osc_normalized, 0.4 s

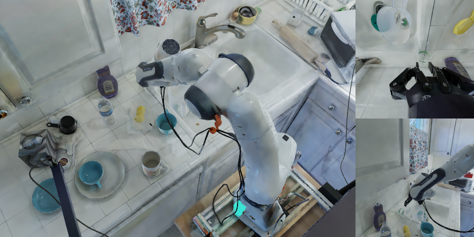R 720 -28 333, 46 -3 -89, 3 100 -1, 37. Camera -115 473 1461, 42 -33 -85, -61 -79 0

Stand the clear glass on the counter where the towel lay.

[0.042, 0.064, 0.016, -0.006, -0.070, -0.025, 0.14]
